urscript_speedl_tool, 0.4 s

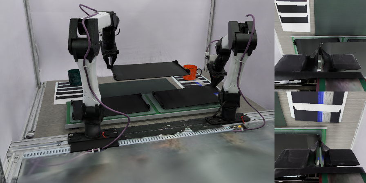R 424 492 1327, -11 86 49, 97 0 23, 10. L -135 346 1207, -10 86 51, 97 -3 24, 10. Camera 565, 0 38 93, 100 0 0

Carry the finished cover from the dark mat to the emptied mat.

speedl(in_tool([-0.014, 0.000, 0.022, 0.00, 0.01, 0.00]), a=5) # right
rq_move(255) # right
speedl(in_tool([0.000, 0.000, 0.000, 0.00, 0.00, 0.00]), a=5) # left
rq_move(255) # left
